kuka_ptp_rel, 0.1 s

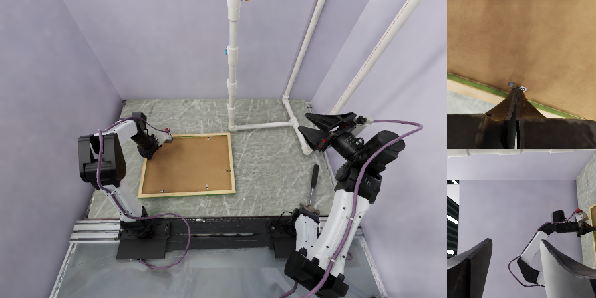R joints -33 43 58 -16 -63 89, 230 -256 422, 86 50 -1, -1 0 -100, 52. L joints 5 109 72 -50 9 65, 334 342 29, 7 -16 -98, -87 -50 2, 0. Camera -123 6 855, 52 -3 -86, -2 -100 2

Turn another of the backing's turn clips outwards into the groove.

R: GRIP(52.5)
L: PTP_REL {A1 0.12, A2 0.12, A3 0.14, A4 0.34, A5 -0.56, A6 -4.03}
